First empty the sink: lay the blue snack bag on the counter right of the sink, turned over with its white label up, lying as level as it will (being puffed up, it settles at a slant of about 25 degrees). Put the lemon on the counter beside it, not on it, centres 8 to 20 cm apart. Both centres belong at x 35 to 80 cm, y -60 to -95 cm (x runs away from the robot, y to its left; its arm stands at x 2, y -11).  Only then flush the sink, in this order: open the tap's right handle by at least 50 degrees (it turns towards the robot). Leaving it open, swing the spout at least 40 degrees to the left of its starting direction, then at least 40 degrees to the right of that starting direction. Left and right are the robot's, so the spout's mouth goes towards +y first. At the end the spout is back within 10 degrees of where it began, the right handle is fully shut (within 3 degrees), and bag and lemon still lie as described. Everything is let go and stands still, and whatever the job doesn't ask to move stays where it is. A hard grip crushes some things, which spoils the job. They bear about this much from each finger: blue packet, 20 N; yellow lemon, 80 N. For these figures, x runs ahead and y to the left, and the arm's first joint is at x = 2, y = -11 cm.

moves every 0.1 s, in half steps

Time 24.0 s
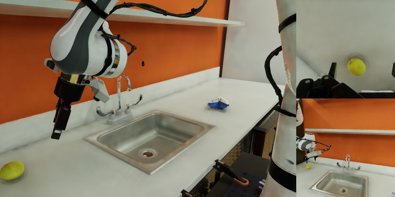C516 R429573398462592500535514407088e540446368

R364528445522476484500
R372540455519478485500
R383548465518482487500
R408542485514490491500
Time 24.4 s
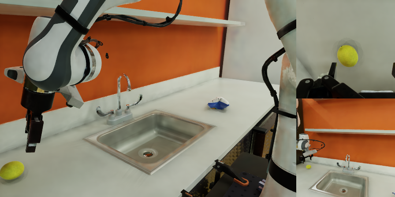C516 R416577387468595503549519415088e530451364

R431532502512496495500
R450516514508500498500
R463504519505504498500
R468496517505506498500
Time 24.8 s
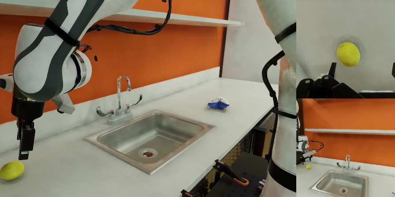C516 R412581387470595505552521417088e525455364

R472494514503506499500
R472496510503506499500
R473496508
R476498507
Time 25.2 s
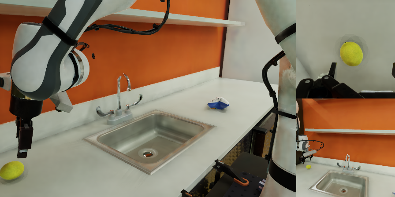C516 R410580388470595506550521416088e525456363

R481500506
R489502503
R496502503
hold
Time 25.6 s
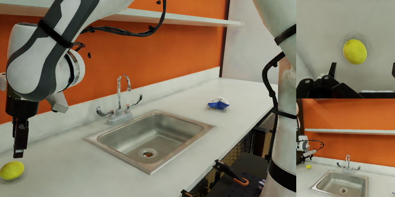C516 R408581388470595507549521416088e523457363

hold
R504498500
R503498499
R503498499
R503498499
R503498499
R503498499
R503498499
R500508500
R495518502
R483544507
R469568511
R458588514
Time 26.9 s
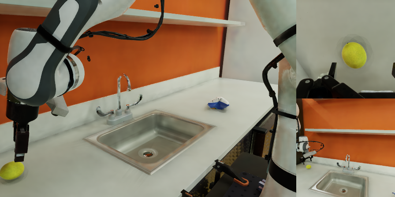C516 R408585388472596506550520416088e521460364

R448600517
R448596517
R450586517
R458562514502498505500
